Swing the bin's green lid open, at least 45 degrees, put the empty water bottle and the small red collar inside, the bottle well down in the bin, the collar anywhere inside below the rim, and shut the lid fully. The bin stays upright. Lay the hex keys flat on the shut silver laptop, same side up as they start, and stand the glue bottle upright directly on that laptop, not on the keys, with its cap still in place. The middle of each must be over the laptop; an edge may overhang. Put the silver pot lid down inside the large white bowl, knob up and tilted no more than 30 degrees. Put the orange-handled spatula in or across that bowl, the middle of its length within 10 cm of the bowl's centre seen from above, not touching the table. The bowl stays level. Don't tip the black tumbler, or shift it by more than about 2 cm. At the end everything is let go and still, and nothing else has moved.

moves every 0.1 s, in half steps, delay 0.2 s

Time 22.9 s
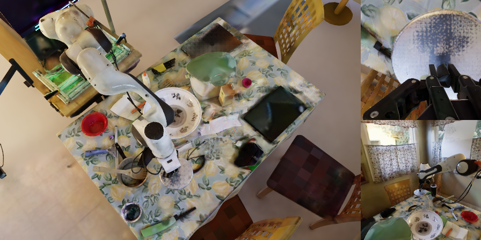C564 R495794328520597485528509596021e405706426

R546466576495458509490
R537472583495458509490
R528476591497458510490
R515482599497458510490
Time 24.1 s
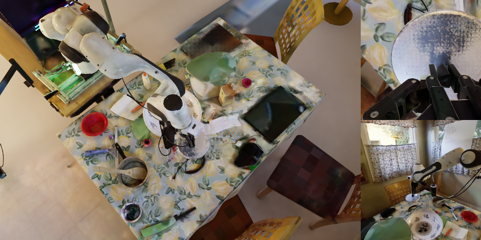C564 R514790363524597494475512596021e406692433

R447512612494466508490
R444514610495466506490
R442514608495466506490
R438516605495466506490
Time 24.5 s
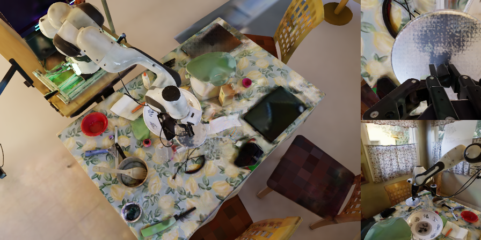C564 R512793376524597497463512592021e403686435

R436518603495464506490
R432520602495464506490
R432522599495464506490
R427524596495462506490
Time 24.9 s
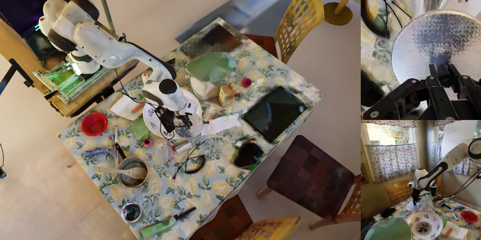C564 R508797391524597502449511585021e399680437

R426526594495462506490
R424528590496462505490
R422530589496464505490
R423534584496464505490
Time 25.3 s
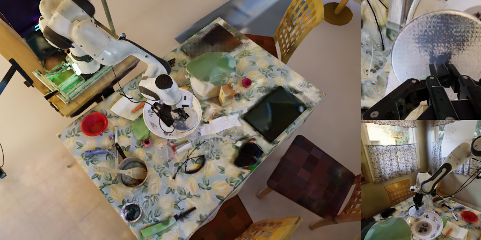C564 R502803404522597506436510576021e396677438

R425538583496464505490
R430544580496466505490
R434550575496468505490
R448558555496474502490
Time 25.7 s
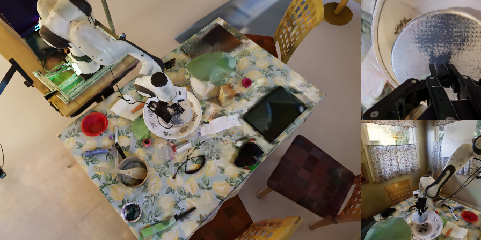C564 R495809415520597510425509565021e394676438

R462562536496482502490
R472562521497488500490
R481546516497490500490
R488538514496492502490
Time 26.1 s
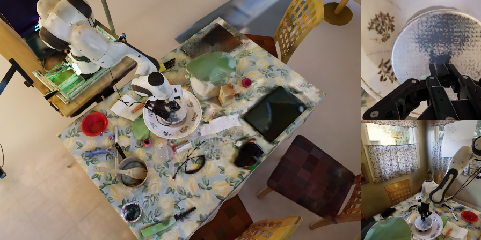C564 R489817421518598512419508558021e394678436

R492532512494492500490
R495530509494492500490
R497526510496492502490
R496526507496494502490
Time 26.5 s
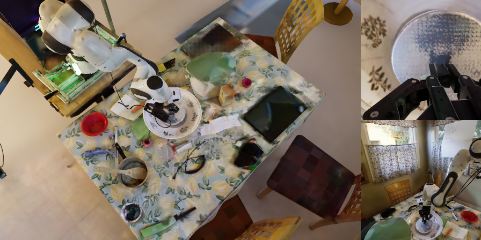C564 R487823422518597513419508557021e395681434

R498524506496494502490
R498524506496494502490
R499524507496496502490
R499516507494496500490
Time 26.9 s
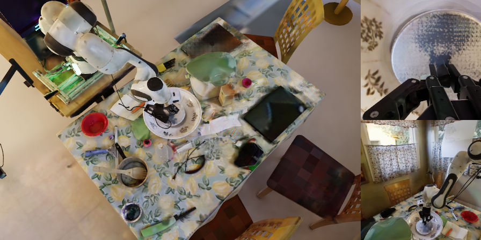C564 R487826422518598513418508557021e396683434

R499510507494496500490
R499506507496496502490
R498502506
R498502506
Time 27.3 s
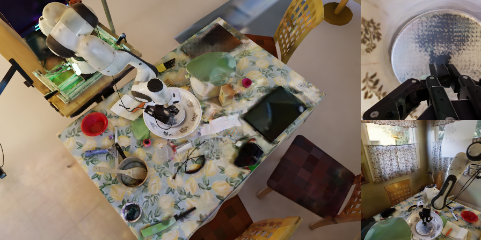C564 R487829422518597513418508556021e398684433

R496502507
R496502507
R495502506
R495500503
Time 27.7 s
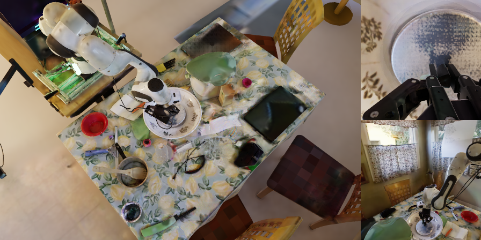C564 R488829422518598512417509555021e398684433

R493500502
R493500502
R493500502
R493500502
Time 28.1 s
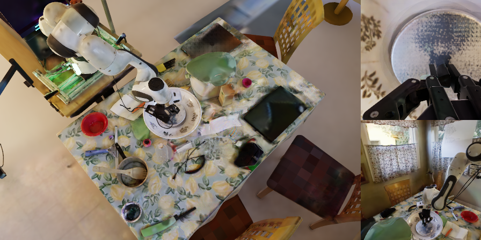C564 R488829423518598511417509555021e398684433

R493500502
R493500502
R493500502
R493500502
R493500502
R493500502
R494500500
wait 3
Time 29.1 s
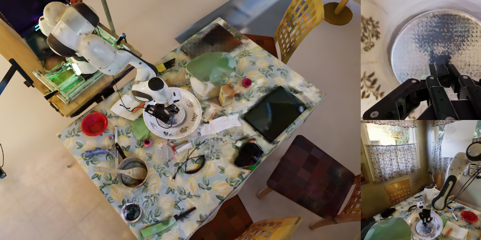C564 R487829423517598511417509555021e398684434

hold
R502500501500500500520
R502500501500500500520
R502500501500500500520
R503498500500500500514
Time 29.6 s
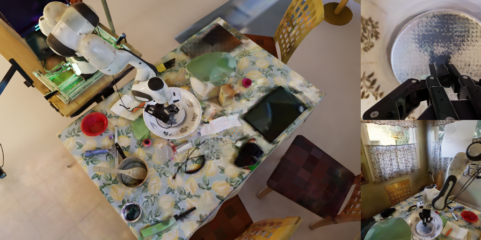C564 R487829423517598511417508555021e398684434

R507496498500500497505
R508494496
R508494496
R508494496
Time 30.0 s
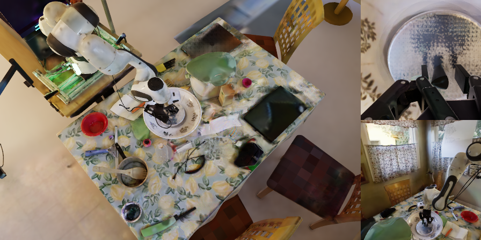C564 R486830423517598511417508555042e398684434

R507496498
R507498498
R506498500
R504500501
R500478497
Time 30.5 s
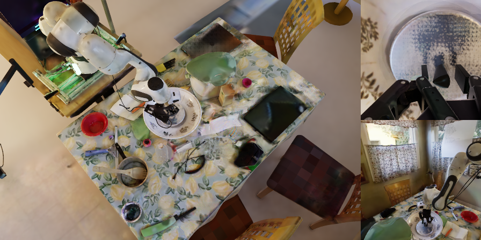C564 R487829423517598511417508555042e398684434

R494456495
R482430493500504503500
R464412496499506507500
R438418505498514512500
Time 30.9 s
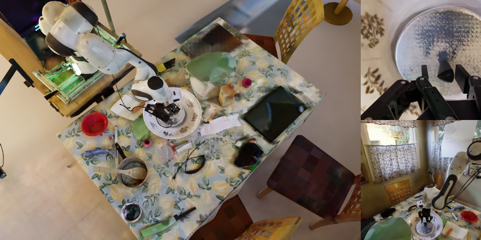C564 R488826422519598511417510555042e397682434

R416430513496522515500
R398450521496524517494
R387466525497524519494
R386476527500522516492
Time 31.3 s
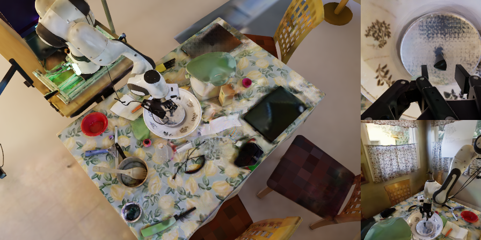C564 R485816421519598508420510559042e392675438

R384482525501518511500
R386488524502514507495
R391490523502512504500
R394494523503510503500
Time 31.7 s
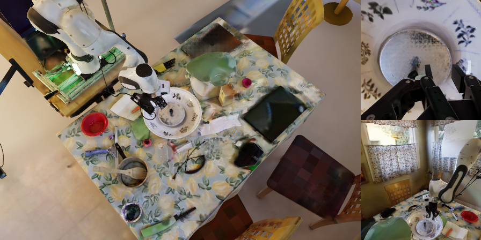C564 R470812424512599506427505568033e386666446

R396496524504506501500
R398500524506504500500
R400502523505502497500
R402508520508500494500
